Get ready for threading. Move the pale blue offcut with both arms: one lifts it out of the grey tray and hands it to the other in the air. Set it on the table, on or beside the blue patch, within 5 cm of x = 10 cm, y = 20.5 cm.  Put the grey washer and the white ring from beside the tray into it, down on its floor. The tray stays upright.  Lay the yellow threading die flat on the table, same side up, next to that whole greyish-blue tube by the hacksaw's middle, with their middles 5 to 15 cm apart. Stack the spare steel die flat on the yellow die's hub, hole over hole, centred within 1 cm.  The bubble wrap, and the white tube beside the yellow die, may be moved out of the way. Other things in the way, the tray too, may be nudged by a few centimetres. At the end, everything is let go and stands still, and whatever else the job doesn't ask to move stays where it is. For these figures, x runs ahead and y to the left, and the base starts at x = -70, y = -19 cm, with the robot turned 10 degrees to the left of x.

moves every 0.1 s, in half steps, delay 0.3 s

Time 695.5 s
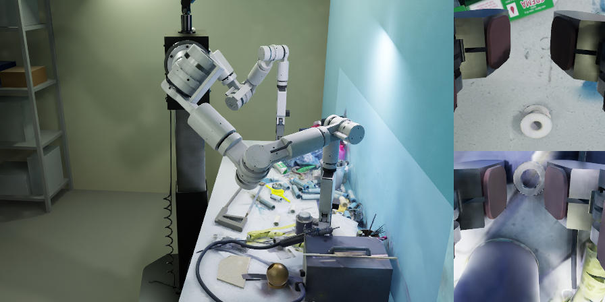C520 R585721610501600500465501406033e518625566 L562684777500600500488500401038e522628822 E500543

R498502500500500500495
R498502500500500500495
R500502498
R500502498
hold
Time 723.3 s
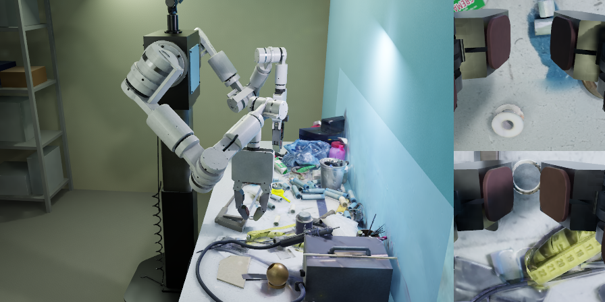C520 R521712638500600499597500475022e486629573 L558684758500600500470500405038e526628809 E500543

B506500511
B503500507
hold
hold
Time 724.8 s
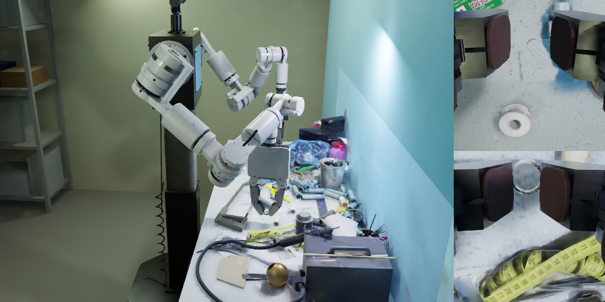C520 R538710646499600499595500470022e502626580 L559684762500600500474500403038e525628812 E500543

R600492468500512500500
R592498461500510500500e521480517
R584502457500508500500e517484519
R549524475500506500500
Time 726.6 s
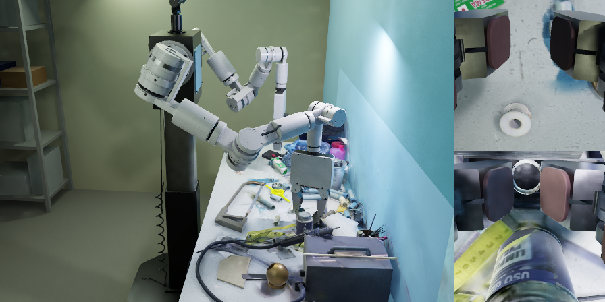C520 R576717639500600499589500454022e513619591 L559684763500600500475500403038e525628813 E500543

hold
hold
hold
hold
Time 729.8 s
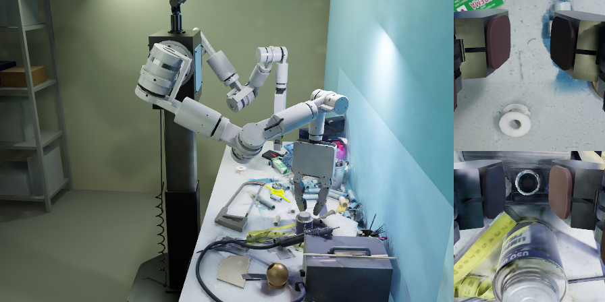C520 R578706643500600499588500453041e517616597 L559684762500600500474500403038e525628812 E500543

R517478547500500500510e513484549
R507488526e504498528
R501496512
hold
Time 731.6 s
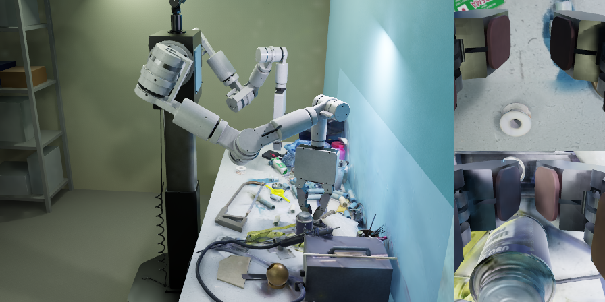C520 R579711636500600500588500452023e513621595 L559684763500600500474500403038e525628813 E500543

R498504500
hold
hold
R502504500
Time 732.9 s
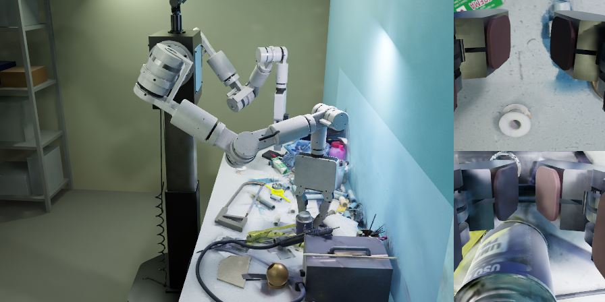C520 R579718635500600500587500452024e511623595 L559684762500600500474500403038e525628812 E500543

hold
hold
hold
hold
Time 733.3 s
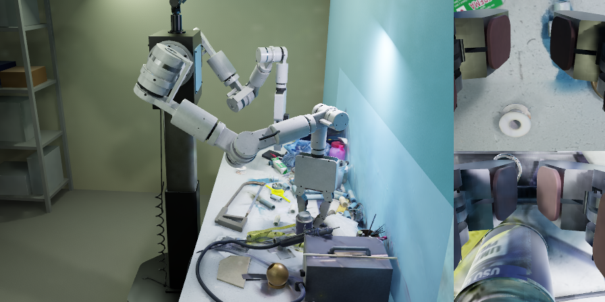C520 R579718636500600500587500452025e511623595 L559684762500600500474500403038e525628812 E500543

R500492500
R500482500
R500466500
R500454500
R506440528500500500516
R511432553500500500516
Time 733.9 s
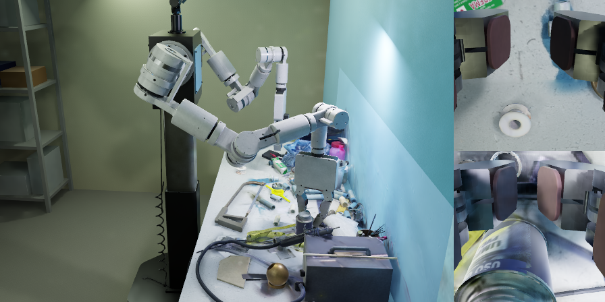C520 R579716635500600500588500452025e512622596 L559684762500600500474500403038e525628812 E500543

R514442575500500500524
R515454585500500500523
R510466568500498500515
R507476548500498500509e513484545
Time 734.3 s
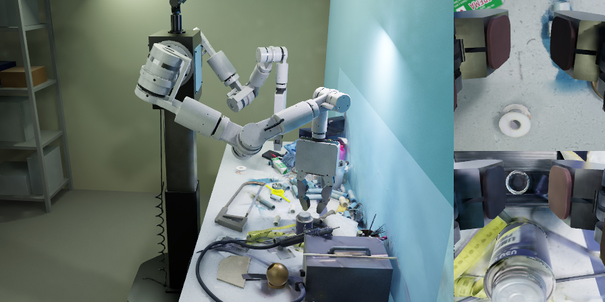C520 R581703643500600500587500451049e517616600 L559684762500600500474500403038e525628812 E500543

R505488526e504496526
R501496510
hold
hold
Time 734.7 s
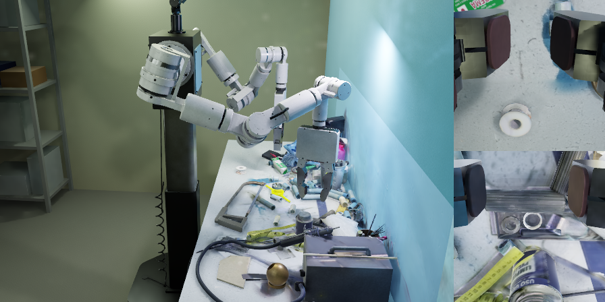C520 R583697656500600499588500452071e522611611 L559684763500600500475500403038e525628813 E500543

hold
hold
hold
hold
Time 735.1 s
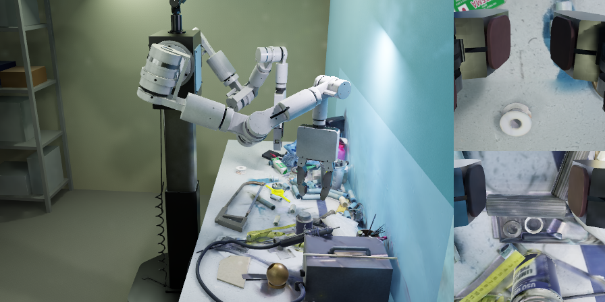C520 R583697657500600499588500452071e522611612 L559684763500600500475500403038e525628813 E500543

hold
hold
hold
hold
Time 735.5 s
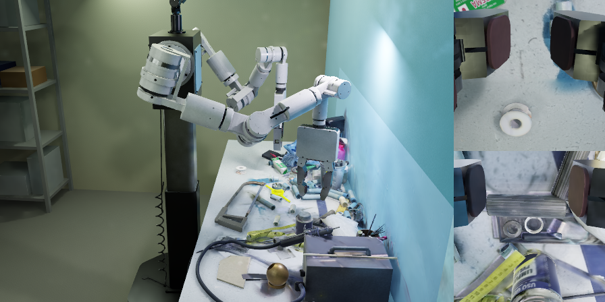C520 R583697657500600499588500452071e522611612 L559684763500600500475500403038e525628813 E500543

hold
hold
hold
hold
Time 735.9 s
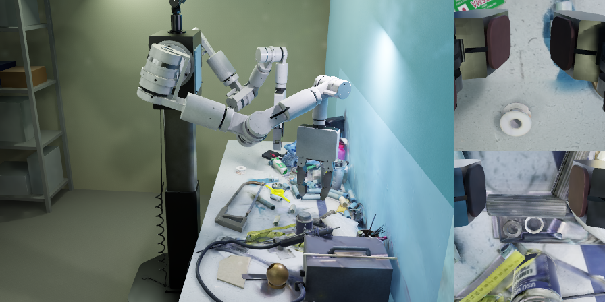C520 R583697657500600499588500452071e522611612 L559684763500600500475500403038e525628813 E500543

done
